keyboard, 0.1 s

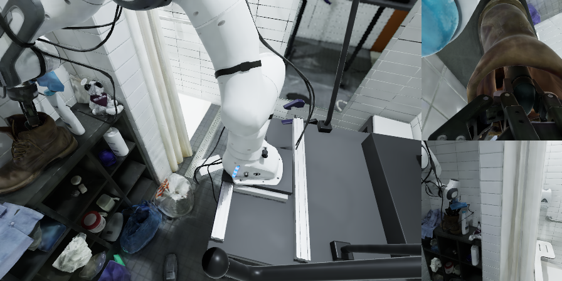R -600 548 483, -21 95 -22, 64 -3 -76, 25. Camera 997, 0 80 61, 100 0 0

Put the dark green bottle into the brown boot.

> x25
